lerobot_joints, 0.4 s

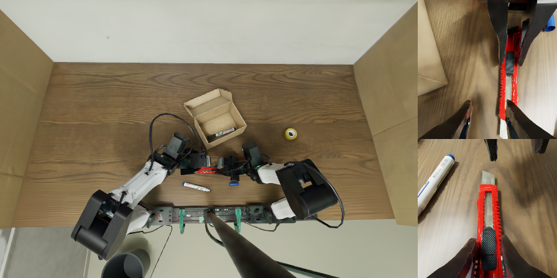R joints 22 96 19 18 -51 -54, 189 -36 22, 1 84 -54, 100 -2 -1, 22. L joints -30 80 34 -16 31 52, 211 37 68, 10 -64 -76, -99 -5 -9, 29. Camera 38 33 903, 32 -4 -95, -1 -100 3
{"right_j1.pos": 21.7, "right_j2.pos": 95.8, "right_j3.pos": 18.9, "right_j4.pos": 18.3, "right_j5.pos": -50.9, "right_j6.pos": -53.6, "right_grip.pos": 22, "left_j1.pos": -30.2, "left_j2.pos": 79.7, "left_j3.pos": 33.9, "left_j4.pos": -15.8, "left_j5.pos": 31.0, "left_j6.pos": 52.2, "left_grip.pos": 29}

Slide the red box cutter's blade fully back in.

{"right_j1.pos": 21.9, "right_j2.pos": 95.3, "right_j3.pos": 18.5, "right_j4.pos": 18.0, "right_j5.pos": -49.9, "right_j6.pos": -53.1, "right_grip.pos": 22, "left_j1.pos": -29.8, "left_j2.pos": 82.1, "left_j3.pos": 27.5, "left_j4.pos": -8.4, "left_j5.pos": 35.1, "left_j6.pos": 55.9, "left_grip.pos": 30}
